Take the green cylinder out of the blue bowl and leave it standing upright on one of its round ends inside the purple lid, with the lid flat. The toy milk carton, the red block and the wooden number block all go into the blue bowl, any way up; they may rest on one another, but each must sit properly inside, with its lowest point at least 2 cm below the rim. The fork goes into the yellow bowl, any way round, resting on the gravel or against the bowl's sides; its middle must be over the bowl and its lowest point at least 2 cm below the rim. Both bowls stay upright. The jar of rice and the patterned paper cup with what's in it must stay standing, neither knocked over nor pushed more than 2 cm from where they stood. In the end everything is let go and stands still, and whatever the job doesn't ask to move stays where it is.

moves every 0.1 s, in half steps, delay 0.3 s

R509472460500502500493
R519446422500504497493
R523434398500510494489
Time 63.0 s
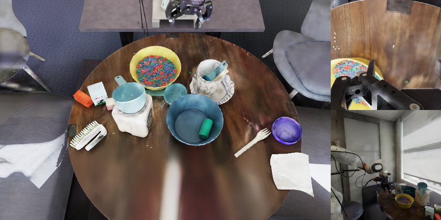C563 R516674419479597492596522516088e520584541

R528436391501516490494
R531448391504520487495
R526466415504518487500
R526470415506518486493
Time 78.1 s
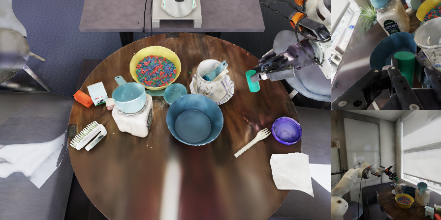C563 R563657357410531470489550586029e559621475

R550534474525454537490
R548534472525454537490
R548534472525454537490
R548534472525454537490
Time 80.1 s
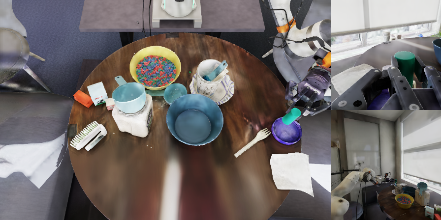C563 R595676336434500425425500566029e567634473

R509536477507496499490
R507534479507496499490
R504528482507496496490
R502524484507496496490
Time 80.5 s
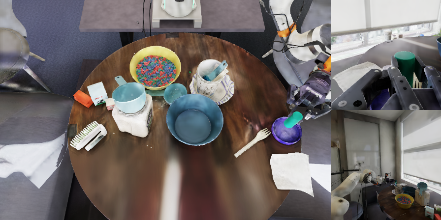C563 R597678334435500424424500565029e568639472

R500522486507496496490
R499522487509496497490
R499524487509496497490
R496522490507498499490
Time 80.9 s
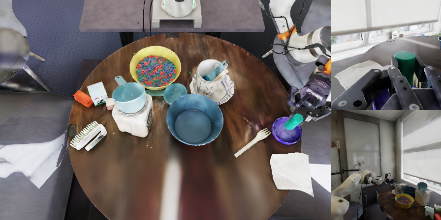C563 R597678333435500424424501565029e569641471

R497518494506500497490
R499512499
R503506503
R503504506
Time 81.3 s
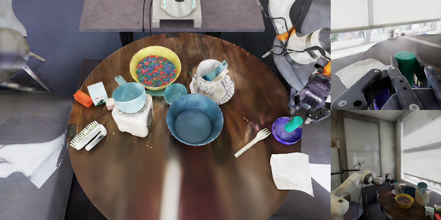C563 R597680332436501423423499564029e568641471

R501502504
hold
hold
hold
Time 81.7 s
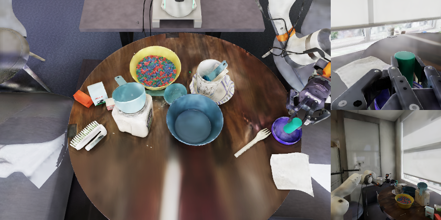C563 R597681332436503423423499564029e568642471

hold
R499514501
R499528501
R499534501
R499536501
R500528500
R500520500
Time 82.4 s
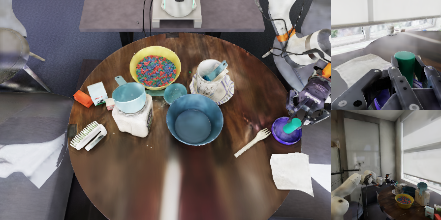C563 R597684332436504423423498564029e568642470

R500510500
R500508500
R500508500
R500508500
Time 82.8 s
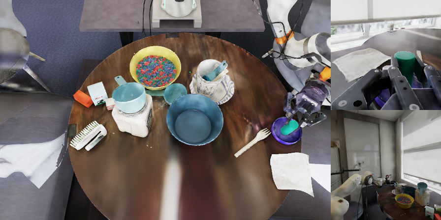C563 R597687332436504424423497564029e569644470

R500508500496500499515
R500508500496500499515
R500508500496500499529
R500504500497500500523
R501494499499500501514
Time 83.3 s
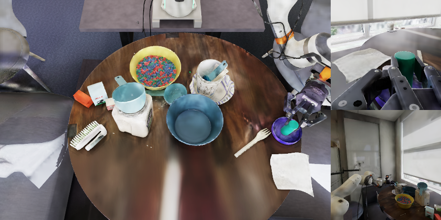C563 R597687332436504424424499564035e569645470

R501488499499500501505
R517448520
R532412541
R505390531
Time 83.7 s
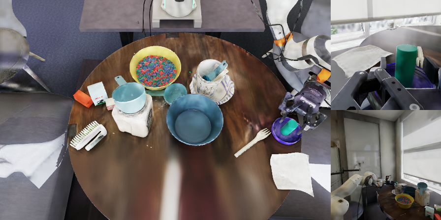C563 R597689332436504424424500564058e569645470

R470378515
R428420498511500497491
R398464485517502492491
R405504487527502479491
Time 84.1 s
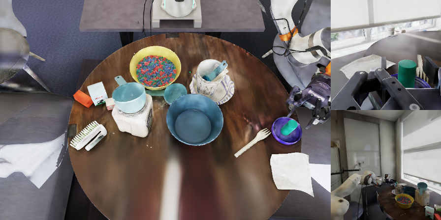C563 R601677334436502424424503564058e569641471

R425524495534502469500
R449526505538502462500
R467522512541502459500
R474520514541502456500
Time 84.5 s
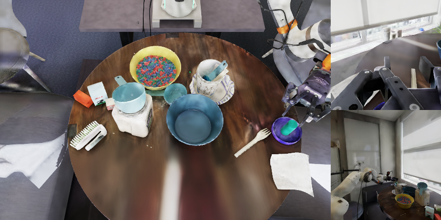C563 R587672329433512426426505568046e563632471

R476520510541502456500
R477520505540502455494
R477522500539502456494
R479524498537500455494
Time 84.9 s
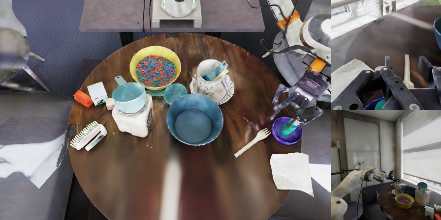C563 R581676329436539434431508572046e556628469

R483526497536500456500
R489526497536500456500
R493528496534500455500
R494542489533500459495
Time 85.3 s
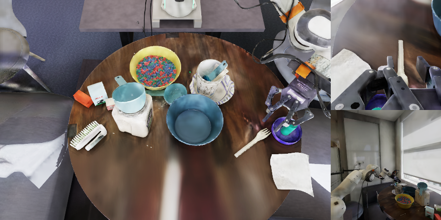C563 R576679329445563446437510577038e549627466

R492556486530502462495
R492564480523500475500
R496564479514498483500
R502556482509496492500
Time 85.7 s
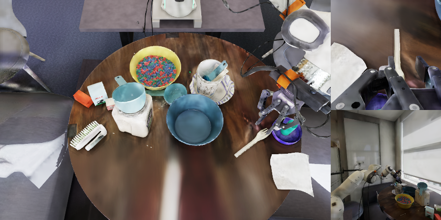C563 R572683328458581458441511580033e544630462

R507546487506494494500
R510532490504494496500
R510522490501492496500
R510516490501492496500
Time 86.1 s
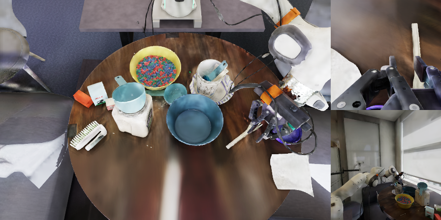C563 R568692325462585463444510582033e543637458

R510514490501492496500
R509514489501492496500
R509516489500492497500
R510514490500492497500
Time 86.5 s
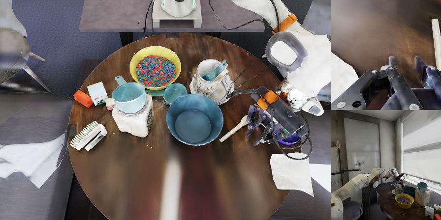C563 R567696324462585464444510582033e543639457

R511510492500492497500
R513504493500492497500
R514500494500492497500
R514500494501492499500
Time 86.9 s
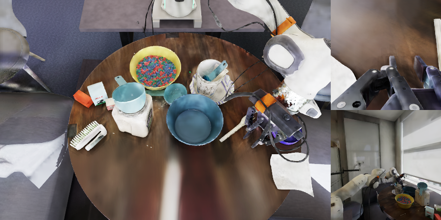C563 R567698324463585464444510582033e543640457

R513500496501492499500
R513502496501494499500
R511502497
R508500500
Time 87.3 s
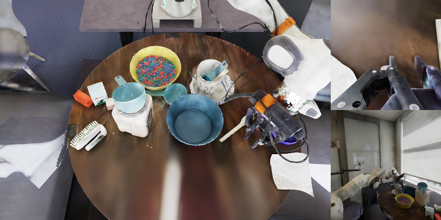C563 R567698323463585463442510581033e543641457

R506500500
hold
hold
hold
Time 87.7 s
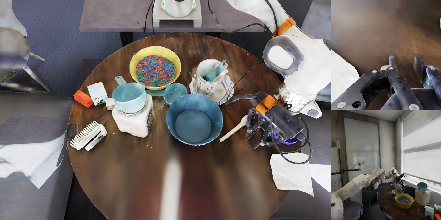C563 R568698323464586463441510580033e543642456

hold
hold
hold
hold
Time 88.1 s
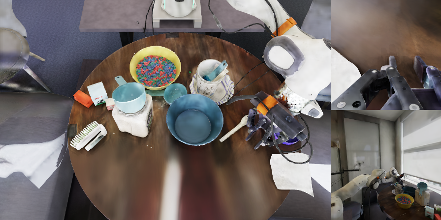C563 R569698323464586463441510580033e543641457

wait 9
R498470516
R500438528
R491432551516500493500
R481434575533500485500
R463462579535498485500
R450486566527498487500
R450504549518496493500
R462524538511496497500
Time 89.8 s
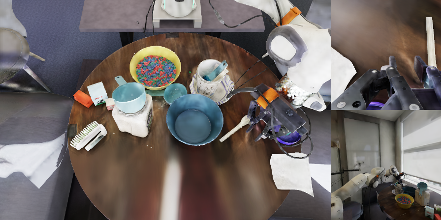C563 R567690330469591473442504581033e541637458

R477528528506496500500
R490528518
R496522513
R494516508
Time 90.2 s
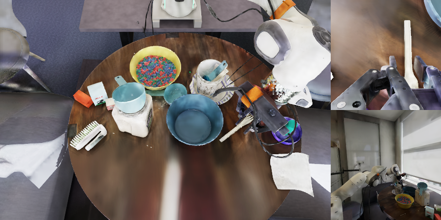C563 R560692334471594480442499582033e536632458

R493510507
R490506504
R490506504
R490504504
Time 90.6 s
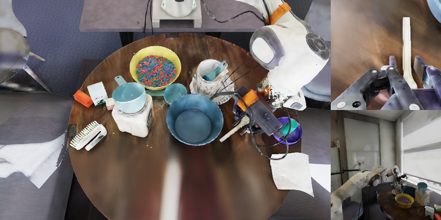C563 R559697335471594481441498581033e534631458

R493500504
R494500506
R496500507
R496500507
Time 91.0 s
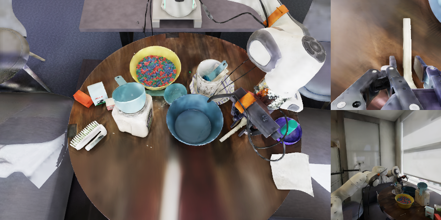C563 R558698334472594481441499581033e534631458

R496500507
R496500510
R498504513
R501508513
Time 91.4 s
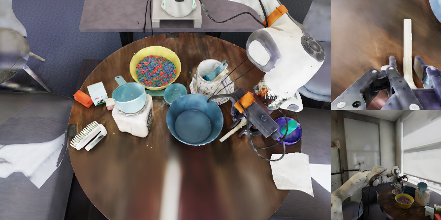C563 R558698333472594480441500581033e533630458

R503512511
R503512506
R500508500
R499502496
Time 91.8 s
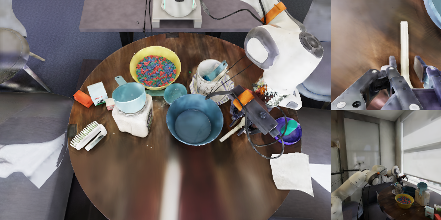C563 R558698335472594480441500581033e532627459

R499500496
R499500496
R499500496
R499500496
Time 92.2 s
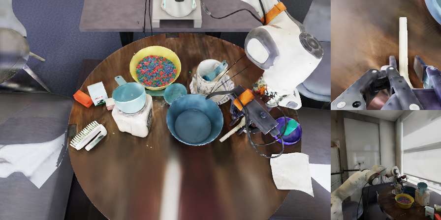C563 R558698336472594480441500581033e532627460

R500500494
R501500496
R501500496
R503500497
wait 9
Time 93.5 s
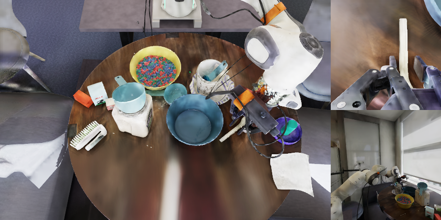C563 R558698335472594479441500581033e532627460

hold
hold
hold
hold
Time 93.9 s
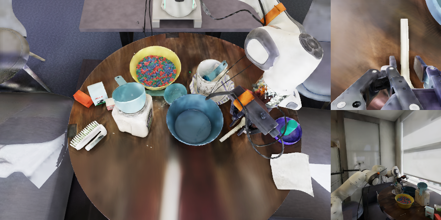C563 R558698335472594479441500581033e532627459

R499500501500500500467
R499498501500500500467
R499500501500500500470
R499500501503500500479
R499500501503500500487
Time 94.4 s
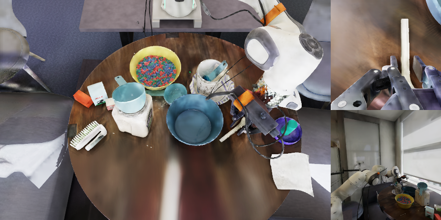C563 R558698335472594479441500581021e532628459

R499500501500500500487
R528464509500500500487
R554428517
R570394532
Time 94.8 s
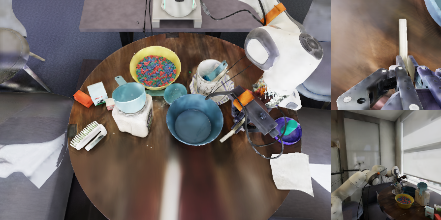C563 R557698335472594480441500581013e533628459

R577372542501504499490
R553362557501510496490
R528360565501516493490
R482372573504520490490
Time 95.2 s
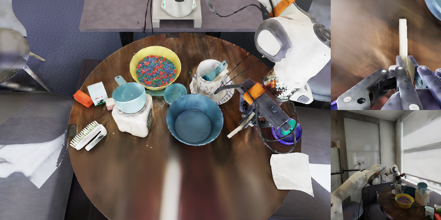C563 R567685339471593480441499581013e536626461

R447384580504522490490
R426412576504520490490
R415438576504520490490
R412458576506518492490
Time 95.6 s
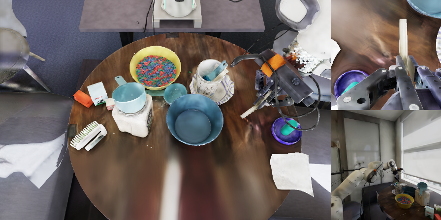C563 R567667345472594481446501584013e537620465

R439480563506514494490
R442486560503514494490
R440490559503514494490
R429488562501514493490
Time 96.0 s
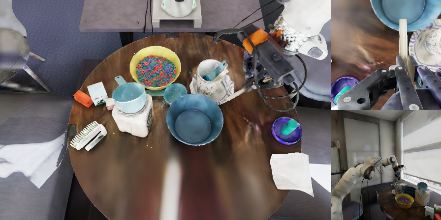C563 R554658352473595485453501588013e530611471

R444490552500512494490
R437490553499512493490
R433492555499512493490
R422494560499514493490
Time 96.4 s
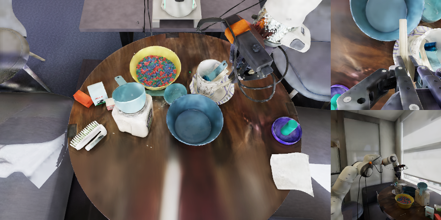C563 R545655357474596489458499591013e525604476

R437496550500512494490
R433500552500512494490
R430504555499512493490
R419508557499512493490
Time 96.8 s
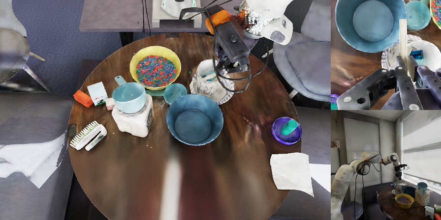C563 R535653362475596490463499593013e521599482

R435506550499510493490
R432510553499510493490
R429516556499510493490
R420522562499512493490
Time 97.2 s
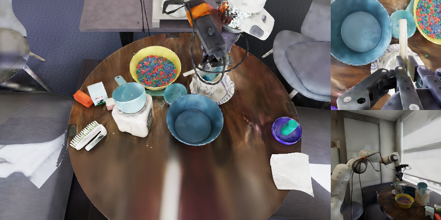C563 R525653366475597493468499595013e518596488

R437518553499510493490
R437524556499510493490
R436530557497510491490
R429538562497512491490
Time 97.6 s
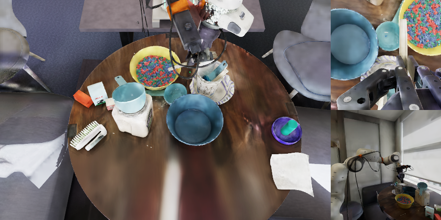C563 R515655371476597495473499596013e516592493

R443530553497510491490
R444536555497510491490
R447544558497510491490
R440554562497510491490
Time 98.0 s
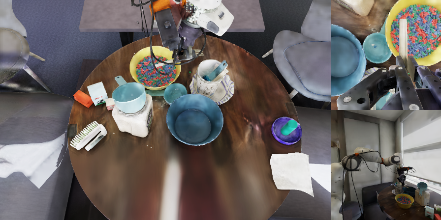C563 R506659376477597497478498597013e515590498

R454544553496508493490
R460554551496506493490
R467560546494504494490
R471566545494502494490
